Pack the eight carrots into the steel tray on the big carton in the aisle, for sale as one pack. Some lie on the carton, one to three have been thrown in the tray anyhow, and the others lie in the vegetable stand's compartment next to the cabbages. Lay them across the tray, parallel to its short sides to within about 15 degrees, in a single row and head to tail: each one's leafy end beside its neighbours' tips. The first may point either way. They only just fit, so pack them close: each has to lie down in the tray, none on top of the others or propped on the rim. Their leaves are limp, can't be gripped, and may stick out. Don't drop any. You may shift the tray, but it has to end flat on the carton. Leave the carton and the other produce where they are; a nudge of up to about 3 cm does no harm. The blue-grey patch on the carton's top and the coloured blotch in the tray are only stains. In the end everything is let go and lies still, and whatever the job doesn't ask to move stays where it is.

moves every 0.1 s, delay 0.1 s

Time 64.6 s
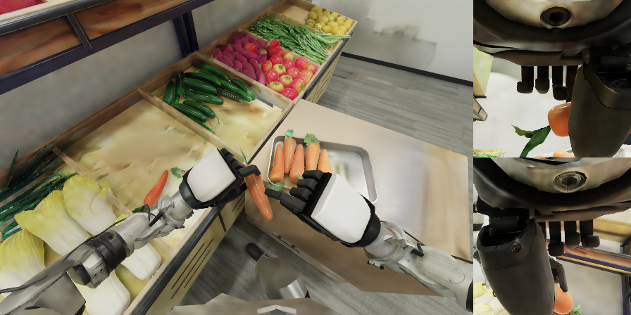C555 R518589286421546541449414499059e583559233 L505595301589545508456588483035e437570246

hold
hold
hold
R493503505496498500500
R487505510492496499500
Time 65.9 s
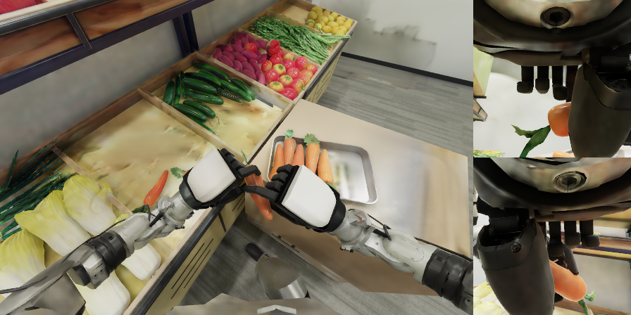C555 R508594290419550532449414504051e579567239 L505595301589545508457588483035e437570246

R500499504501500499462
R501500503501500499476
R501500503500501499477
R501500503500501499477
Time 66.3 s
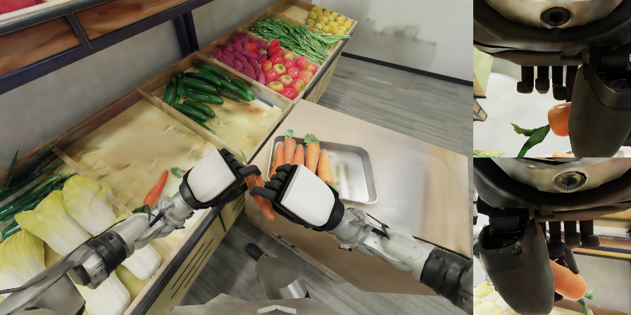C555 R508594290419549532449414504027e579567239 L505595301589545508457589483035e437570246

R501500502
R501501502
R501500502
R501500502
R501500502
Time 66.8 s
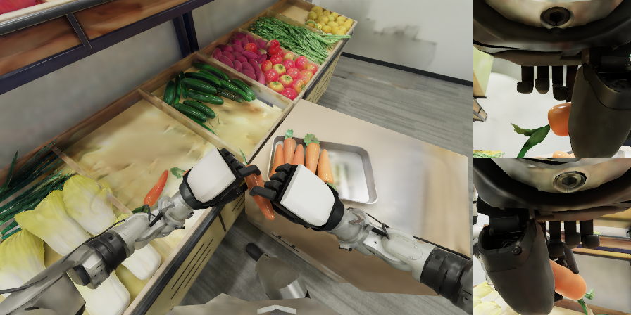C555 R508594290419550532449414504027e579567239 L505595301589545508457589483035e437570246

R501500502
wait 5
L500501500500500500529
L500500500500500500529
L500500500500500500522
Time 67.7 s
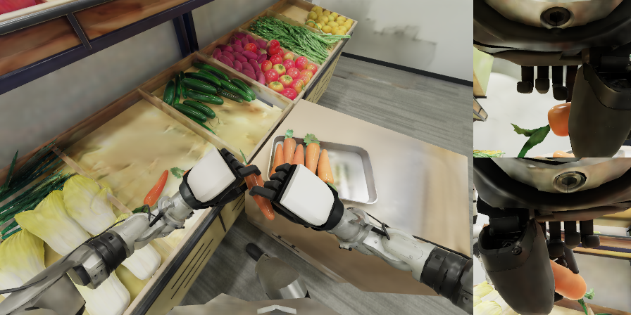C555 R508594291420551533448415505027e579567240 L505595301589545508457588482042e437570246

R497498496500498502490 L501499499501501500506
R496498495500498503490 L502499499
R497498495
R497499496
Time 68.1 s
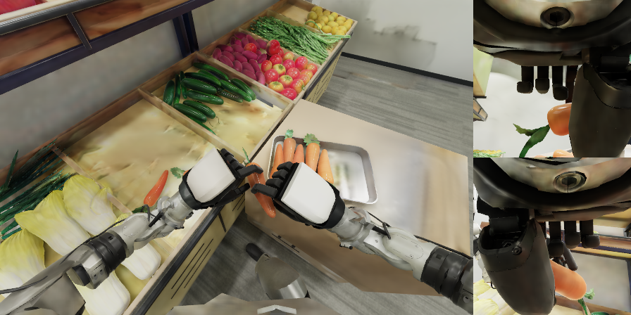C555 R509594292420550534448415505027e580566240 L505595301589546508456588483051e436570246

R510502497500499499490 L489493499
R523503498499500498490 L476487499
R544504509500506492490 L462489502498497506500
R558502520501511488490 L455494506497494512500
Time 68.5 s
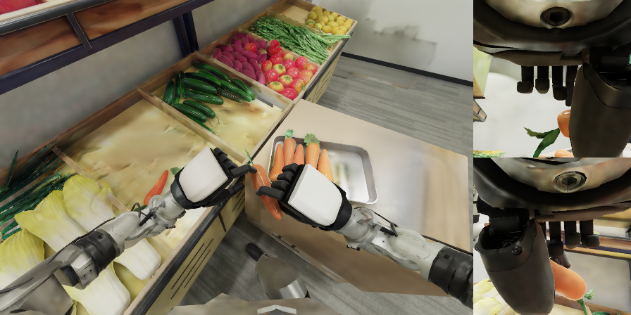C555 R514595291421552533446416504027e581564239 L499594301587548508454587483051e434567245

R565501529502515484490 L457509511495491521506
R567502534503517482490 L460521517495489527506
R567505535503518481490 L462530520494488530508
R569508536503518480490 L460534521494487532507
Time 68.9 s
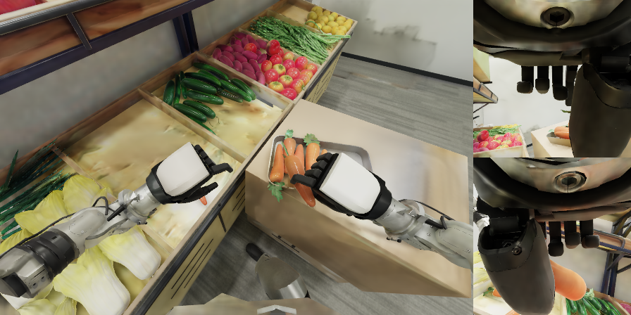C555 R535596299439566545431428512027e584555238 L485598304570570512434570474054e428558243

R571511537503519479490 L459537522495487533508
R571511537504519479490 L459538522496487533506
R567513533503517480490 L457543522495487534505
R563513530503515482490 L457545521495487535500
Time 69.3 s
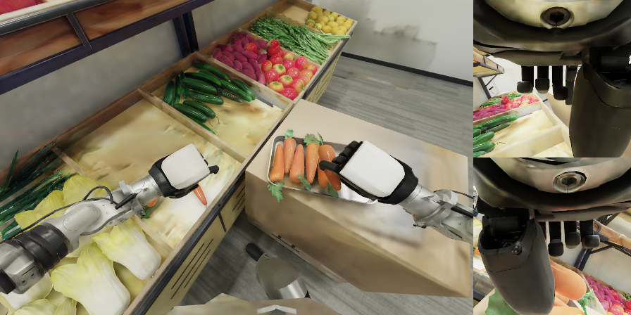C555 R557601310466576556420446525027e585552239 L472612311535592514417538460059e428556244

R548511522502512486490 L459542519496489532500
R538508515501510489490 L458540518496489530500
R524503508501506493490 L466530514497491523500
R516499506501504496490 L472522510498493518500
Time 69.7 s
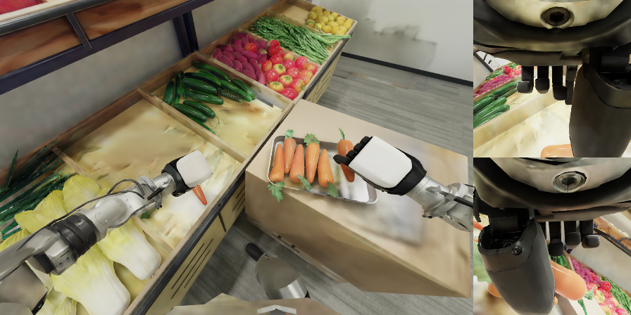C555 R570605317483579560416457533027e584555242 L462627317500599510414506449059e431561249

R511498504501503498490 L480511506500496511500
R508497504502502499490 L488503505501498506500
R508496504502502499490 L492499504501499503500
R508496504 L495498504
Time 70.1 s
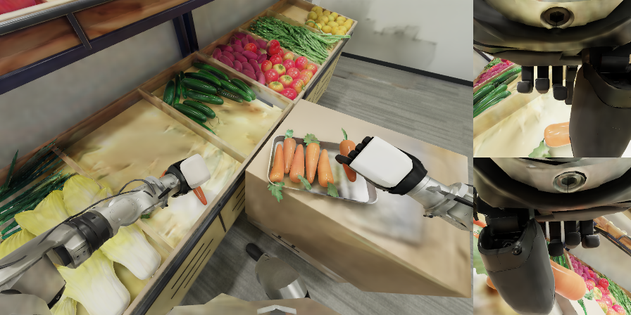C555 R571606317485579560416458534027e584555242 L457632318489599508416495446059e433563251

R506496503 L496498504
R504497502 L496498503
R502497502 L497498503
R502498501 L498498502
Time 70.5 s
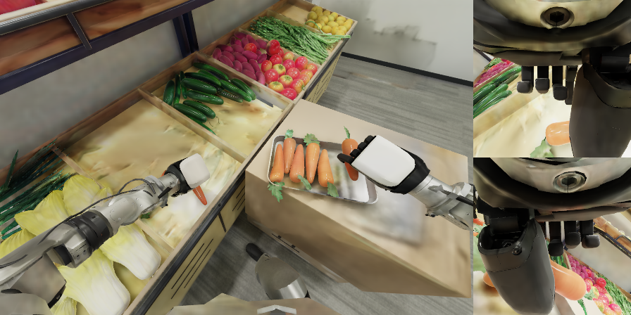C555 R573605318486578561416459534027e584555242 L457632319488599509416495446059e433563251

R502499500 L498499502
L499499501
hold
hold
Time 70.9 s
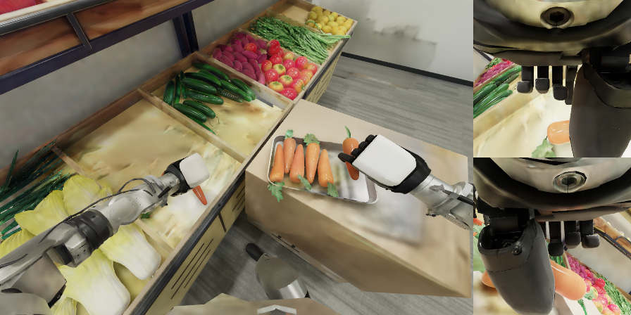C555 R573605318487578561416459534027e584555242 L456631319487599509416494446059e434563251

hold
L504506503
L509514506
R498507502501500499490 L510521505
R495515503502500499490 L502524503
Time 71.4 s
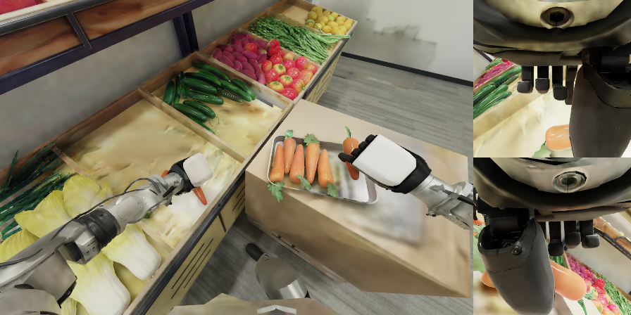C555 R573605318487578561416458534027e583556243 L459634321488599510416496445059e436565253

R494522502503500498490 L502524500
R495525501502499497490 L497523498
R496523500 L499519497
R499520499 L498516498
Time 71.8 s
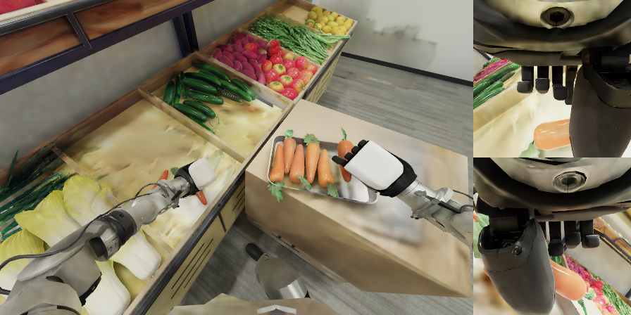C555 R571610320488575565416457533027e581561244 L460641321488599510417495445059e440569255

R500515498 L499512499
R498512498 L500510498
R495509498 L500510498500501500468
R492508498 L502511497500501500468
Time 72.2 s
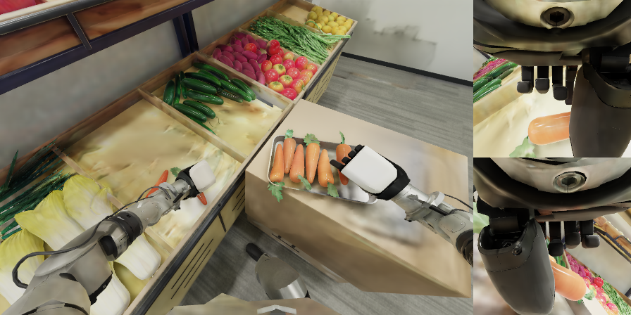C555 R572615320489575565416458534027e579564246 L459644322488599510417495445054e443571255

R490506499 L501510497499501500488
R488506499 L502508497
R490506498 L501506497499501501470
R493506497 L503505496499501500469
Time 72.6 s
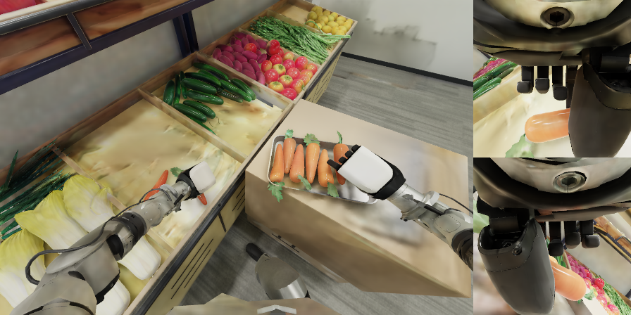C555 R570615320489575565415458533027e579564246 L459646322488599510417496444030e444572256

R496505497 L503504497499502500477
R496505497 L503504496499501500478
R497505497 L502504496498501501478
R498504497498499500514 L503488496
